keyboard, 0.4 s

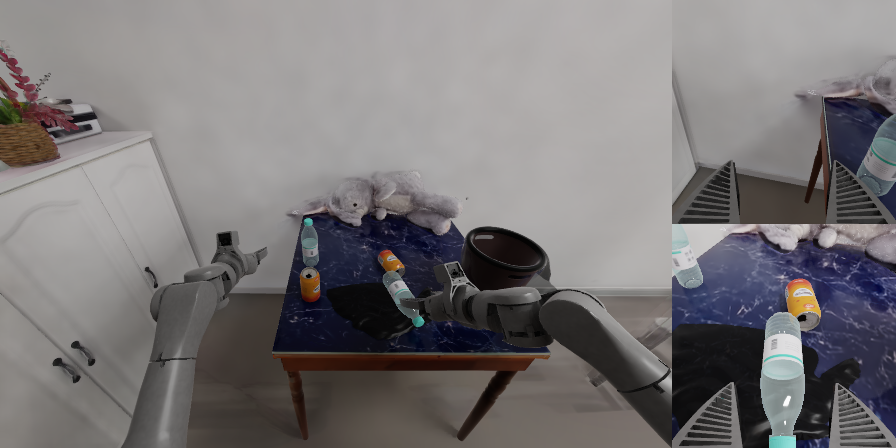R 245 579 494, -18 70 69, 97 -1 26, 92. L -284 525 638, -9 46 88, 99 -9 14, 92. Base. Camera 696, 0 54 84, 100 0 0

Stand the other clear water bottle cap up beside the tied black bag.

R> a12 f40 w34
